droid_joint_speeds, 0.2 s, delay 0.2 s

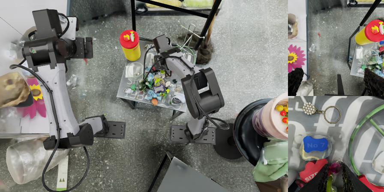R joints 26 106 61 -30 5 19, 340 -62 19, 27 3 -96, 11 -99 0, 24. L joints 13 77 99 -84 5 10, 273 261 318, 46 2 -89, 3 -100 -1, 94. Camera -30 -17 982, 20 4 -98, 6 -100 -3

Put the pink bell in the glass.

[-0.01, 0.00, 0.00, 0.00, -0.03, 0.02, 0.76, 0.00, 0.00, 0.00, 0.00, 0.00, 0.00, 0.00]
